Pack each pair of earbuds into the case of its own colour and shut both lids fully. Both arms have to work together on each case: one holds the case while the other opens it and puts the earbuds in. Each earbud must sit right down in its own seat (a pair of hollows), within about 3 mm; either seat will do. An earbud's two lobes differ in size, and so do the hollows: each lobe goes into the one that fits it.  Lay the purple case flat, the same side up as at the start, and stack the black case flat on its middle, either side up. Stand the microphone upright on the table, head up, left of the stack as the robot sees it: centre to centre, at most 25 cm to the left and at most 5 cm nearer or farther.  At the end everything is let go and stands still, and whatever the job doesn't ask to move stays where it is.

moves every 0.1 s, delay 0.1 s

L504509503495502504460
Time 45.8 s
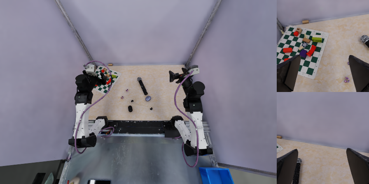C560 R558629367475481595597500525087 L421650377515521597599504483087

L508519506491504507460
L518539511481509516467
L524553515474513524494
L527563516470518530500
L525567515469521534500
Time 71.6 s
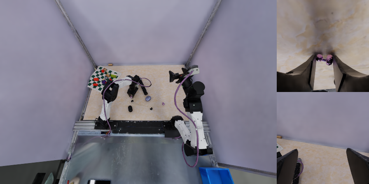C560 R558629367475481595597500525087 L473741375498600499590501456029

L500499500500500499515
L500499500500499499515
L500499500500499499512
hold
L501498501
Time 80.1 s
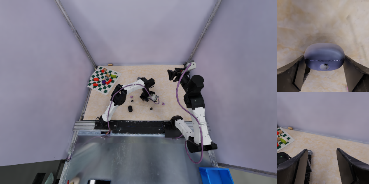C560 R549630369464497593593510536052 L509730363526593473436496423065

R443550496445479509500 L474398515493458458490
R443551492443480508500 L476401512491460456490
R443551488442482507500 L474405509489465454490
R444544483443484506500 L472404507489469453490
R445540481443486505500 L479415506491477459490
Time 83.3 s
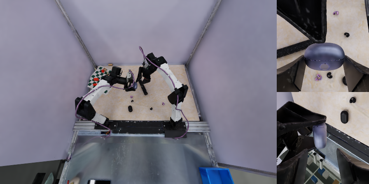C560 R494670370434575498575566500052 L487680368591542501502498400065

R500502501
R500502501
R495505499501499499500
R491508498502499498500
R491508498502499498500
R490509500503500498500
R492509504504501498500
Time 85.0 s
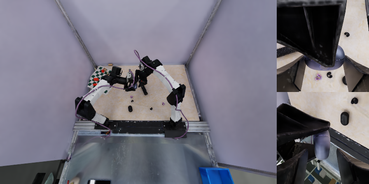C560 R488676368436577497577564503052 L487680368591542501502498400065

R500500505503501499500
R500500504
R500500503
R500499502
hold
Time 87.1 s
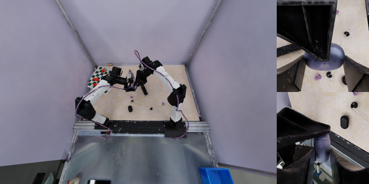C560 R488678369433574499574567503028 L488682367591542500502497400065

R501489500500498523500 L499490501502500485490
R500486500501497525500 L498487501503500483490
R500485500501497527500 L498485501503500482490
R500485501500497528500 L498485502503500482490
R500485501500497530500 L498485502503500481490
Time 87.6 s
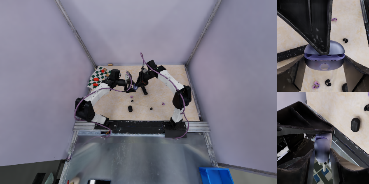C560 R489679368418557498557582502028 L488683367596530500501496400065

R500485501500497530500 L498484502503499481490
R500484501501497531500 L497483502504499481490
R499482502502497531500 L497480503505499481490
R499480503503497531500 L497478504506499481490
R499481503503497530500 L497478504507499481490
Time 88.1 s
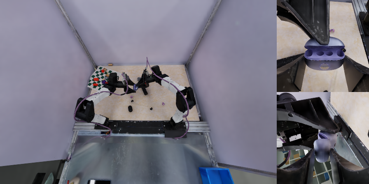C560 R489680368404528497528596498028 L488684366599512500501492400065

R500483503503497528500 L498479504507499482490
R500485502503497526500 L498481503507499483490
R499488501502496524500 L498483502506498485490
R499491500501497522500 L498486500505498486490
R500493499501498516500 L498488498504499490490
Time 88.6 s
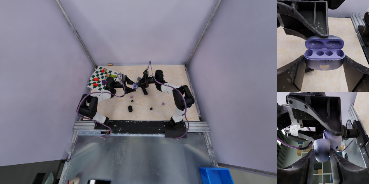C560 R490677370400497496497600499028 L487681368600494501500495400065

R501493498501498510500 L499488498504499492490
R500493499501499505500 L499489497503499495490
R500498500 L499492498502498496490
R499503502 L498497499500498498490
R499504502 L498499500499498498490
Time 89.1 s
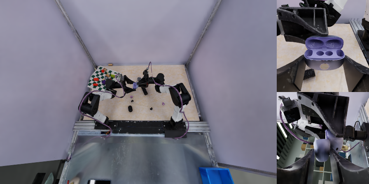C560 R490674369401488495488599503028 L487678367599488499499499400065

R499506502 L498501501499498499490
R499506503 L499501501
R499506503 L499501502
R499504503
R499503502 L499499502
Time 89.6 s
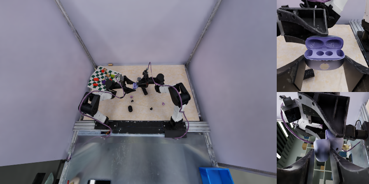C560 R490674368401488494488599501028 L487679367599488500500498400065

R499503502 L499498502
R499503502 L499498502
R499503502 L499498502
R499503502499501500524 L500498502
R499502502499501500524 L499498502
R499501502500501500520 L500498501
R501494500
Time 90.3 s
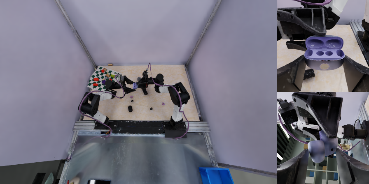C560 R489677369401489494490599498050 L487678367599487500500498400065

R501492498504501502500
R501492498503500502500
R501492498503500501500
R508493498503500501500
R515494499503500501500
R529498498500502501492
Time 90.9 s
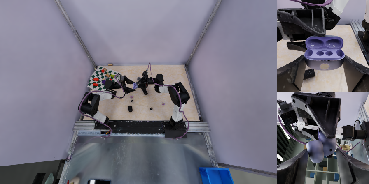C560 R489677370401489495489599498051 L487678367599487501500498400065

R542500497496504501492
R547505492486511499494
R546506488478517497500
R541510484472522495500
R537515489469526493500
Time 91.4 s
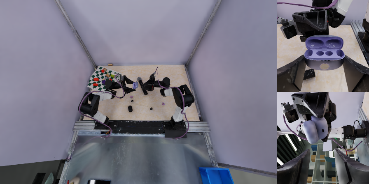C560 R504681368401492510491598484044 L487678367599487501501498400065

R533525496468526490500
R531536501467526488500
R529542501468524486500
R528546499468522485500
R528549496468521484500
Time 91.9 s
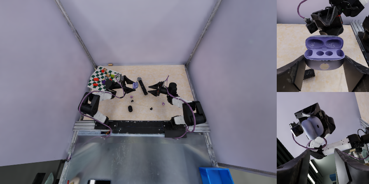C560 R516686364409510541491590458044 L487678367599487501501497400065

R528551494468520483500
R530555491467519481500
R531556489466519479500
R534556487465519476500
R536550486465518474500
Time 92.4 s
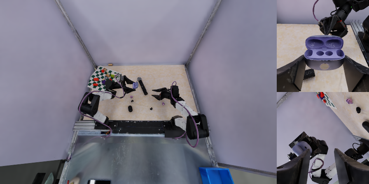C560 R526702362427544553495573432044 L487678368599487501501497400065

R540545485464518470500
R544545483462517467500
R547548479459515463500
R549552475456512461500
R547551472457508461500
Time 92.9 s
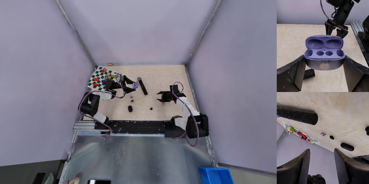C560 R540716359461584538499541409044 L487678368599487501501497400065

R545548470460505463500
R534538474470502472500
R525529478478501480500
R515515486488501489500
R507505492493501494500
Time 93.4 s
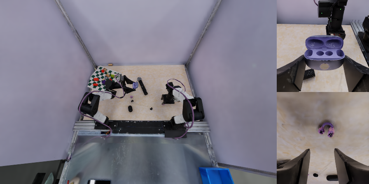C560 R553733352497600502503502400044 L487678368599487501501497400065

R503500495496501497500
R501500496496501498500
R500499496496501499500
R499499496496501499500
R499500496496501500500
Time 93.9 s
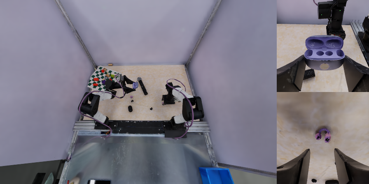C560 R554733351500600501503501400044 L487678368599487501501498400065

R499501496497501500500
R500501497
hold
hold
hold
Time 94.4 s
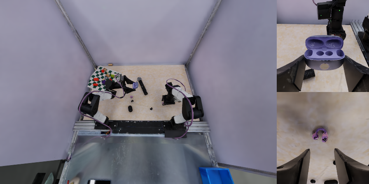C560 R554733350500600498503498400044 L487678367599487501501498400065

hold
R502502502500504500500
R505504503501508501500
R506508503501509501500
R506511503501508501500
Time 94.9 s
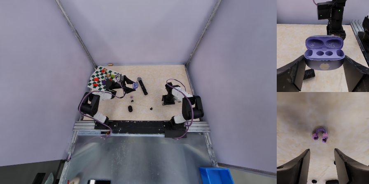C560 R554733351500600498500498400044 L487678367599487501501498400065

R506514501500507501500
R505516499500506501500
R504513499500504501500
R503513499500503501500
R502513499
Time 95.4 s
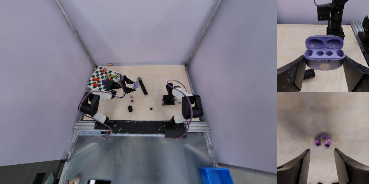C560 R555736352500600498494498400044 L487678367599487501501498400065

R502512498
R502510497
R502507497
R502506497
R502506496
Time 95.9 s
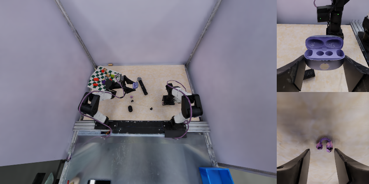C560 R555738352500600499494499400044 L487678367599487501501498400065

R502506496
R502505497
R500502499
hold
hold
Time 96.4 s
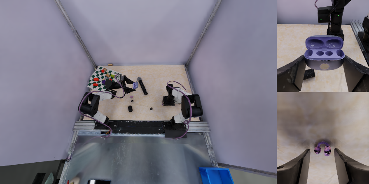C560 R556739351500600498492498400044 L487678367599487501501498400065

hold
hold
hold
R500500499500500500481
R500500499500500500481
R500500499500500500486
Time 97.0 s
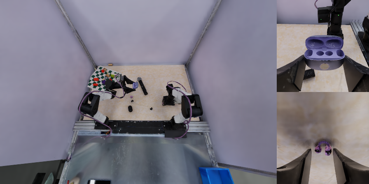C560 R556739351499600498492498400034 L487678367599487501501498400065

hold
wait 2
R500490500500500500506 L509511499497495499490
R500480500 L519521498494491498490
R498457501 L536546496490482501490
R496434503501498500500 L546571495486474506490
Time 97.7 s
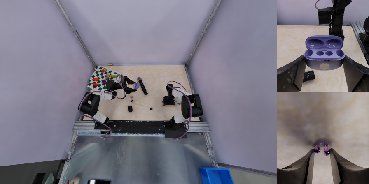C560 R556738350500600497492497400029 L491679366599486503502497400065

R478423508502491500500 L549590500487468516490
R461425503500484500500 L546599506491464524490
R440438498496476499500 L531586513496466527490
R430447496494472497500 L517574515500470526490
R426455499494471496500 L501545518503478518490
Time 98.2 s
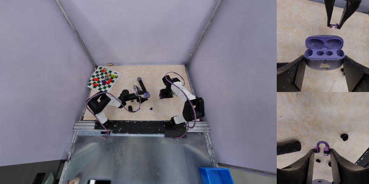C560 R542712357497600503509503400029 L512709357596507526527488404065

R426458501496471496500 L494520520504484510490
R443471500497476496500 L493505516504490504490
R458485498498481496500 L496498510503495501490
R482501494497488495500 L499497506502497500490
R495509494498492496500 L500496504
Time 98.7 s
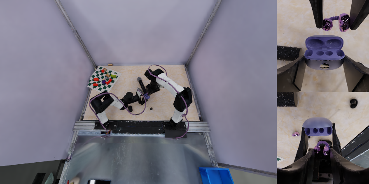C560 R515701359497600499540500408029 L512718361589519541543495410065

R502506497500495497500 L500497503
R502503498501496498500 L500497501
R501500499502496498500
R500499501502497499500
R500499501502497499500
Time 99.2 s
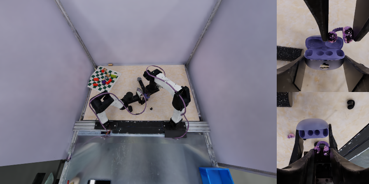C560 R514703358500600496542497409029 L512717362589518542544496410065

R500499501502497499500
R500499501502497499500
R500499500502497499500
R499498500
hold
hold
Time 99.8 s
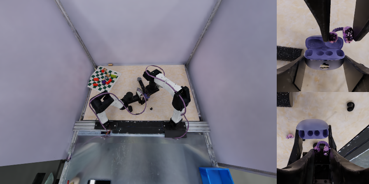C560 R515703358501600498545497411029 L512717362589518542544496410065

R500498501
R500498501
R499502501
R499507501500501501500
R499513502499501500500
R500518500
R500518500
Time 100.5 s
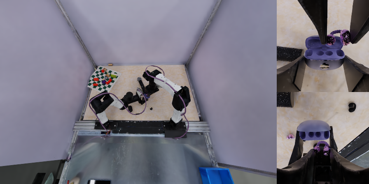C560 R514704359501600499545498411029 L512717362589518542544496410065

R500517500
R500515500
R500515500
R501516499
R500514499
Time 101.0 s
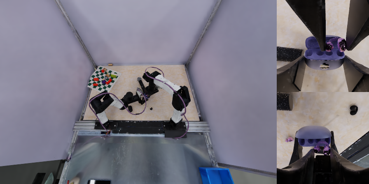C560 R514708359501600499545498411029 L512717362589518542544496410065

R500513500
R500512500
R501511499
R502511498497501499500
R502509498497501499500
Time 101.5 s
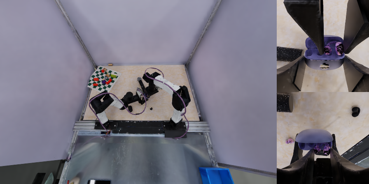C560 R514710359500600499545499411029 L512717362589518542544496410065

R502508498497501499500
R501508498497501499500
R501508498497501499500
R501507498497501499500
R501505498
R500502498
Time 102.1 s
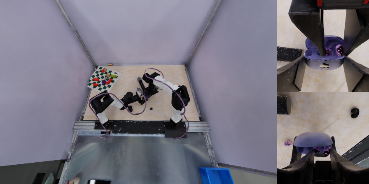C560 R514712359502600497545497411029 L512717362589518542544496410065

hold
hold
hold
hold
hold
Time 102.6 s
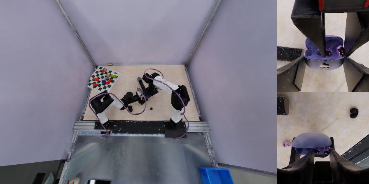C560 R514713358502600496545496411029 L512717362589518542544496410065

R500499500500501501514
R500499501500501500508
R500499501500500500506
R500498501
hold
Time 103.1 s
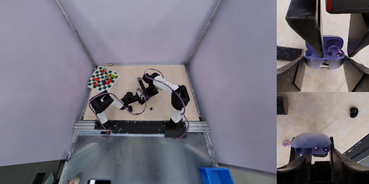C560 R514713358501600496545496411037 L512717362589518542544496410065

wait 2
R500492501
R500485502
R498475502501496500507
R497468502501492500507
R494477501499479500505 L491500506500497500490
R491490499498466498500 L482500512500495500490
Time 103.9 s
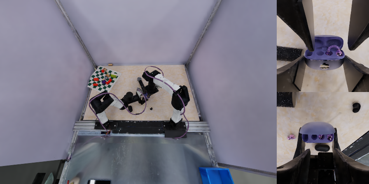C560 R512705360499600499547500412043 L512717362589518542544496410065

R488504498497454497500 L459500526500488500490
R486511498498447498500 L439501537500482500490
R484511498499442499500 L425502544500478500490
R483508499500441500500 L423501545500477500490
R482508501500440501500 L424501544500478500490
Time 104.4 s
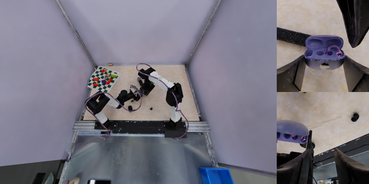C560 R507707362501600497583498445043 L494716374579518558560497420065

R482509502500440500500 L424503543499478500490
R484510502500439500500 L425503542499478500490
R484510502500439500500 L426505540499479500490
R484510503501439500500 L427505538499480500490
R484510504501439500500 L427505539499480500490
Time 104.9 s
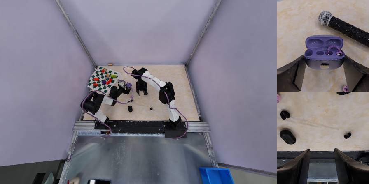C560 R499711364500600497600500509043 L464716394555517581583497444065

R484511504501439500500 L429505541499480499490
R484512505501440500500 L432505544499481499490
R484512506501440500500 L446506536498485499490
R483512507501440500500 L458507527498488499490
R482512507501439500500 L477508514497494499490
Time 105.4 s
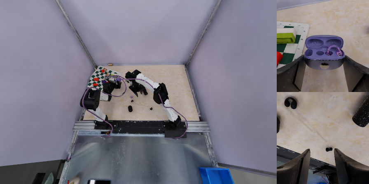C560 R492716366500600497568502573043 L436714411530515594595498469065

R482512507501439500500 L489511506496497499490
R481513507501439500500 L494512503496499499490
R481513508502439500500 L496513502496499499490
R480513508502440500500 L496513502496499499490
R479513509502439500500 L496512502496499499490
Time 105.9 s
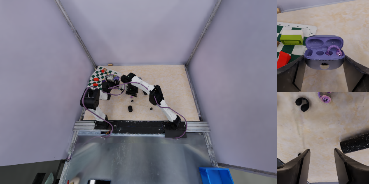C560 R486721367501600497514503599043 L434714412529515595596498471065

R475513510502439501500 L496510502496499499490
R474514511502439502500 L498506501
R473515510502439502500 L500503500
R472515510502439502500 L501503499
R473519509502442502500 L501503499
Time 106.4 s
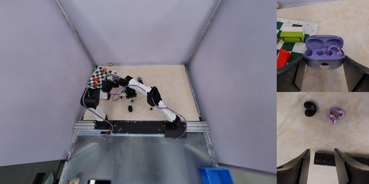C560 R481725370502600497449504586043 L433716413528518594596497472065

R475525506501446501500 L501502499
R481526504501458500500
R484523503501469500500
R487516501501480501500
R490511499501488501500
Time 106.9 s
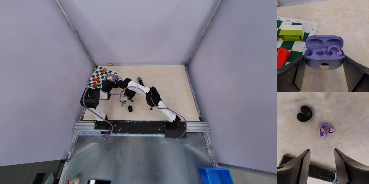C560 R475732373501600499414502550043 L433717412528519594596496473065

R493508497500492500500
R494506497500494500500
R494504497500495500500
R494504497500496500500
R495504497500497500500
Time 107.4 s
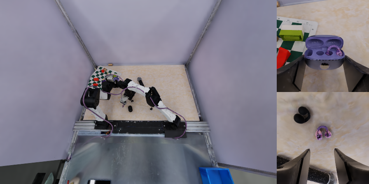C560 R474733373501600499411501546043 L433717412528519594596496473065

R496503498
R497501500
hold
hold
hold
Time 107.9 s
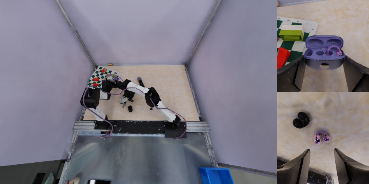C560 R473734373501600499410502544043 L433717412528519594596496473065

R499501499500500500500
R499503498501498500500
R498507497
R499510496
R500509496
R500507497
R500506499
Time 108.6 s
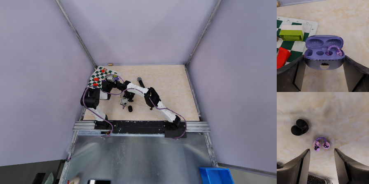C560 R472738372501600499409502542043 L433717412528519594596496472065

R501506499
R501503499
R502502498
R502499498
R503499498
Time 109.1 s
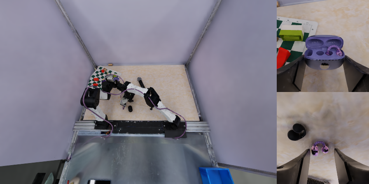C560 R472740372500600500409501542043 L433717412528519594596496472065

R503499498
R503499497
R503498498
R501496499
R500494500
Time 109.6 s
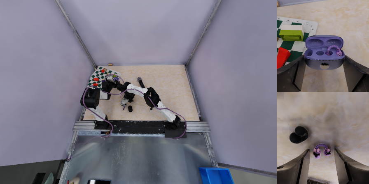C560 R473741371502600499409502542043 L433717412528519594596496472065

R498493501
R499493501
R499493501
R499493501
R499494501500499501481
R499494501500499501481
R499495501500500501486
